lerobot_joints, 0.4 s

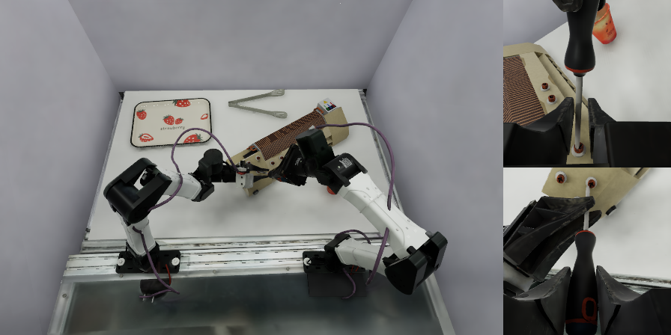R joints 34 63 63 -49 -3 56, 218 -111 216, 50 40 -77, -20 -81 -55, 26. L joints -42 103 41 57 46 35, 262 -77 141, 3 -100 -6, -86 0 -51, 12. Camera -189 -6 958, 50 -3 -86, -1 -100 3
{"right_j1.pos": 34.3, "right_j2.pos": 62.7, "right_j3.pos": 62.6, "right_j4.pos": -49.3, "right_j5.pos": -2.9, "right_j6.pos": 56.0, "right_grip.pos": 29, "left_j1.pos": -42.3, "left_j2.pos": 103.0, "left_j3.pos": 40.6, "left_j4.pos": 56.7, "left_j5.pos": 45.9, "left_j6.pos": 35.5, "left_grip.pos": 13}

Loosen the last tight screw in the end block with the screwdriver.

{"right_j1.pos": 34.0, "right_j2.pos": 62.2, "right_j3.pos": 61.8, "right_j4.pos": -48.9, "right_j5.pos": -3.2, "right_j6.pos": 55.6, "right_grip.pos": 0, "left_j1.pos": -42.4, "left_j2.pos": 103.0, "left_j3.pos": 40.9, "left_j4.pos": 56.7, "left_j5.pos": 46.3, "left_j6.pos": 35.9, "left_grip.pos": 0}
